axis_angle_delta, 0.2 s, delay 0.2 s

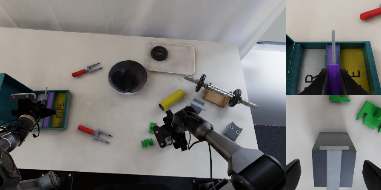R 214 -153 70, 0 -1 -100, 93 36 -1, 79. L 314 400 95, 75 6 -66, 8 -100 0, 15. Camera 17 0 867, 42 -3 -91, 4 -100 5

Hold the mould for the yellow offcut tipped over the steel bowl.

right position: 0.1 0.1 -1.7; rotation: 0.38 -0.90 0.19 0.2; gripper: 8.0
left position: 0.0 0.0 0.0; gripper: 0.0
